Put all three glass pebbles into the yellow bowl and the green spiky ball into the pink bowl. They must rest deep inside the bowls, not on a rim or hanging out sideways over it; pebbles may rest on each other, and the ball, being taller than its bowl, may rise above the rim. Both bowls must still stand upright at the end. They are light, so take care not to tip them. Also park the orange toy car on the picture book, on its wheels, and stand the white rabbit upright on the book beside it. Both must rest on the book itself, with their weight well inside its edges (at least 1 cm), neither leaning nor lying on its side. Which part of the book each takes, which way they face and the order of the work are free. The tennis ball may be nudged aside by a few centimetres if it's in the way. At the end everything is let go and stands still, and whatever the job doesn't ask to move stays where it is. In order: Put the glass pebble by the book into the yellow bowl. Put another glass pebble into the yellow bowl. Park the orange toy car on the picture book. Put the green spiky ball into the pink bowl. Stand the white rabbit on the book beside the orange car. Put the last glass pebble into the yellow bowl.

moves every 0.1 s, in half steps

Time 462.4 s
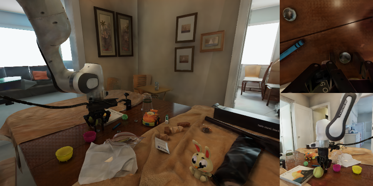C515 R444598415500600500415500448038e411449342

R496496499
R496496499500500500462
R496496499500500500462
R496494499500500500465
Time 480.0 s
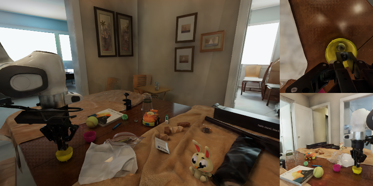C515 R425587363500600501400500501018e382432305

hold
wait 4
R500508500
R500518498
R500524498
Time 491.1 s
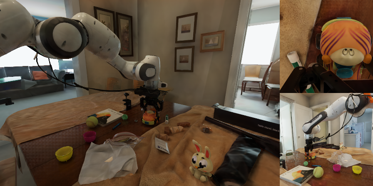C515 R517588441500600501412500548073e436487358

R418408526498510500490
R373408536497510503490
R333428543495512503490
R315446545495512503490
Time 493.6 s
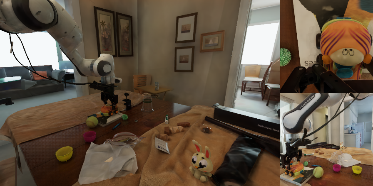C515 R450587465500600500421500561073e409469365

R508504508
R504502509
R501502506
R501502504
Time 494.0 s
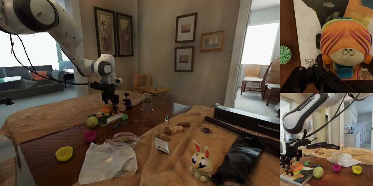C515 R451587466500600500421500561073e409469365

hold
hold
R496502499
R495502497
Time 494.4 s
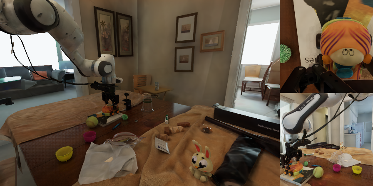C515 R451587466500600501421500561073e409470366

R495502497
R495502497
R495502497
R495502497
R495502497
R495502497
R495502497
R495502497
R495502497498500500516
R496502499498500500516
R496502499498500500516
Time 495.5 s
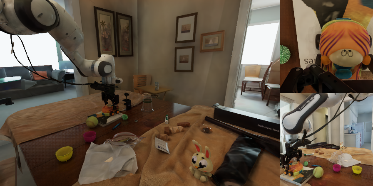C515 R450588466500600500421500561083e409470366

R500498500500500500510
R508492498
R510490500
R510488500
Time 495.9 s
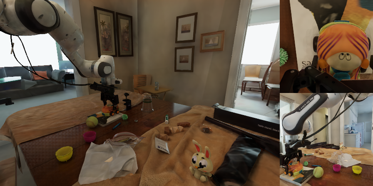C515 R450588466499600500421500561089e409470366

R510490500
R508492498
R503494497
R499496496
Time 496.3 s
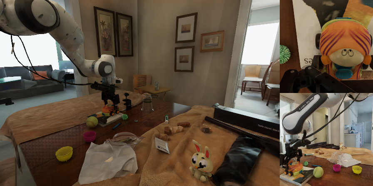C515 R451587466500600500421500561089e409470366

R497484497
R497474497
R497452497498482500500
R497434495498464500500
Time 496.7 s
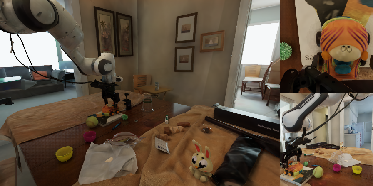C515 R451583466501600500419500559089e409468365

R513424483498438500474
R528420471500422502474
R555444453500408502477
R574470438498400502487
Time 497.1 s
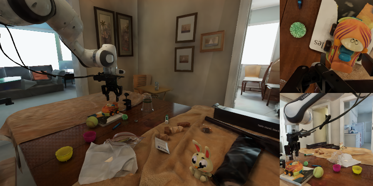C515 R457572463501600501404501527064e411464360

R580500427498394502500
R578522425498390502500
R565536434498394502500
R556544447500398502500
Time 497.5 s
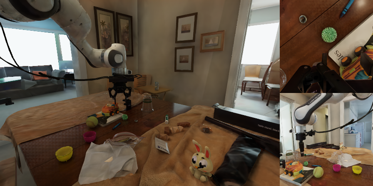C515 R471574452500600498403500477062e418463355

R538546467502408502500
R525550484507418503500
R513546501506444501500
R504540509508464500500
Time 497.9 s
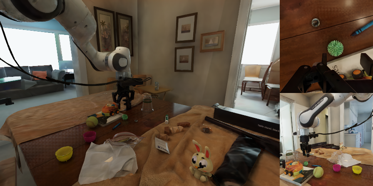C515 R476579446499600497416498445062e422464353

R501528514508480500500
R498520517508486500500
R500514516506490501500
R499512515506492501500
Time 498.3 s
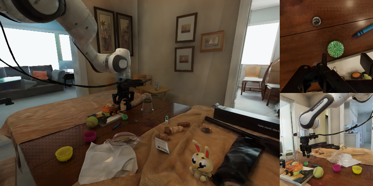C515 R475580446499600497419498442062e423464353

R501512514506492501500
R501512514506494501500
R503512512506494499500
R502512508
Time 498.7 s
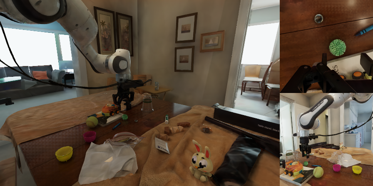C515 R476581448499600499420499440062e423465353

R499508504
hold
hold
R500496498
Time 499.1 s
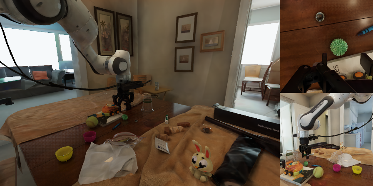C515 R475582449500600500421500439062e424465353

R502496498
R502496498
R502496498
R500496498
R500496498
R500496498
R500496498
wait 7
R500520498
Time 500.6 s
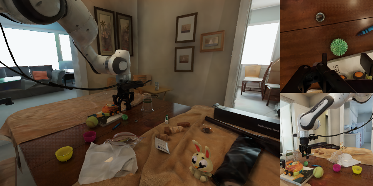C515 R476582448500600500421500439062e424465353

R500540498
R502558500
R505572505
R508570508
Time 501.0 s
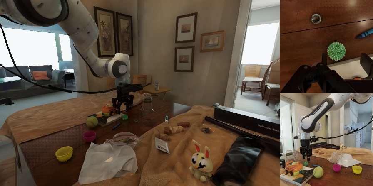C515 R475587447499600499421499439062e424466354

R508562510
R507546513
R507532515
R509520514
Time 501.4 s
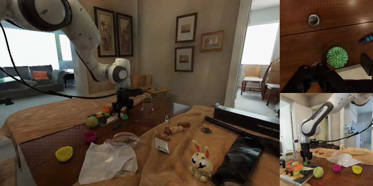C515 R474593446499600499421499438062e425469355

R509514514
R509512514
R509512514
R509512514
R509512514
R507512513
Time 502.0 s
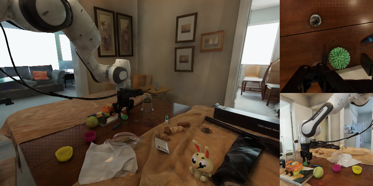C515 R475594447499600500421500439062e426470355

R505508511
R502504508
R501500504
hold
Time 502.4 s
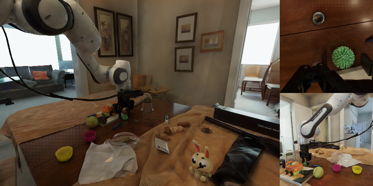C515 R476595449500600500421500439062e426471357

R500496498
R499498496
R499498496
R499498496
R497498497
R497498497
R497498497
R497498497
R497498497
R497498497
R497498497
R497498497
R497498497
R497498497
R497498497498500502460
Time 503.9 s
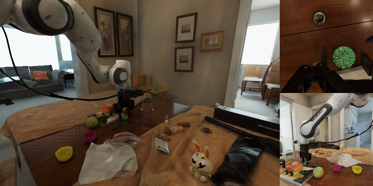C515 R476595449500600500421500439061e426471357

R497498497498500502460
R497498497500500502460
R500498498500500500460
R500498498500500500460
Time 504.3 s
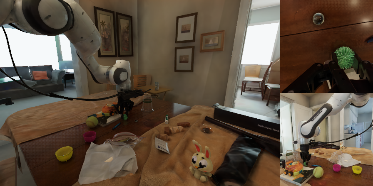C515 R476595448500600500421500439030e426471357

R500498498500500500469
R500498498500500500473
R500498498500500500473
R498498498500500500473
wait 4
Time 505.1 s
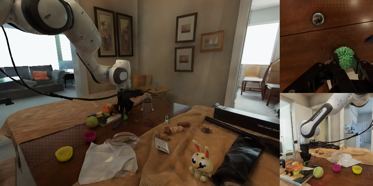C515 R476595448500600500421500439028e426471357

R500488500500506500490
R500476500500512500490
R490454484500520502490
R478438466500524502490
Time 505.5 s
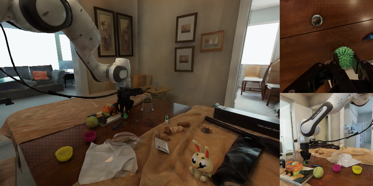C515 R476592448500600500418500443028e425470356

R453430428500530502490
R430426395500534502490
R413434368503536503490
R406444355504538501490
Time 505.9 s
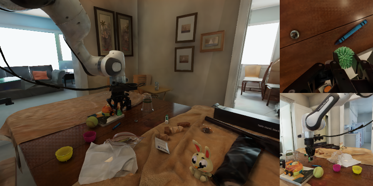C515 R467582435500600497410498457028e418456347

R405456349506540501490
R405466347508540498490
R405474349508540498490
R406480351510538498490
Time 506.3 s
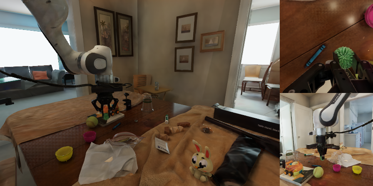C515 R453578413499600496403498474028e406442333

R413490366510536498490
R422496378510534498490
R446512412509530496490
R465526444509528496490
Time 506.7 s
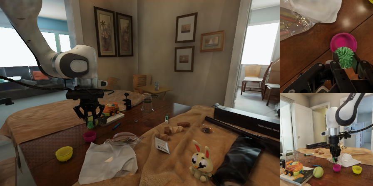C515 R441580393499600496401498489028e397436322

R485528479510520498490
R500524502510512498490
R510512518510508498490
R514506526510506498490
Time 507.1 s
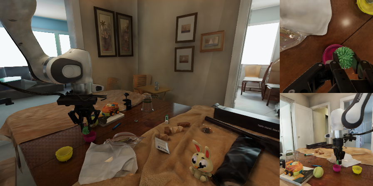C515 R438583389499600497400499495028e396435321

R514502528508504498490
R514502528508502498490
R514502526508502498490
R514502526508502498490
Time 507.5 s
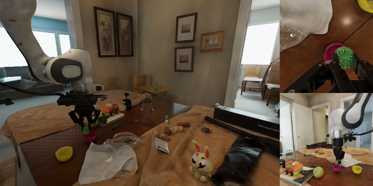C515 R439583390500600498400500495028e396435321

R511502522506502501490
R508504517
R505502513
R504502509
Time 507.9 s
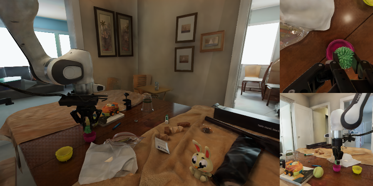C515 R440584392500600500400500497028e397436322

R503500505
hold
hold
hold
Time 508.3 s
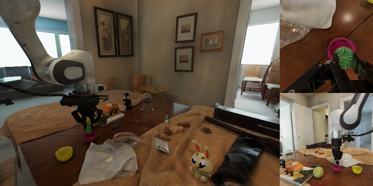C515 R440584392499600501400499496028e397436323

hold
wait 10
R498508498
R498516498
R498520498
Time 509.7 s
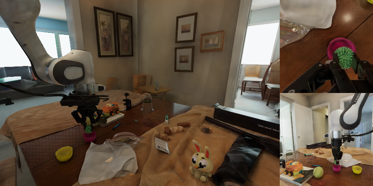C515 R440584392499600500400499496028e397436323

R498526498
R498524500
R501522504
R503516505502500498521
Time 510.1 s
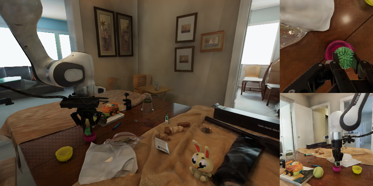C515 R439586392498600499400498496028e398436324

R503512505503500495521
R506510507503500495521
R505508505503500495513
R505510503
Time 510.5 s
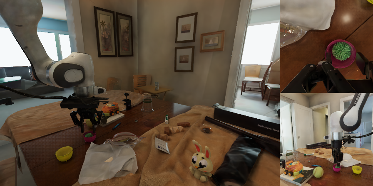C515 R439587392499600500400499496049e399437325

R504508501
R502508500
hold
hold
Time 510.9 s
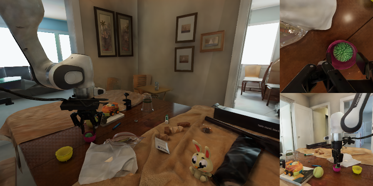C515 R440588392500600501400500495049e399437325

hold
hold
hold
R500478500500498500500
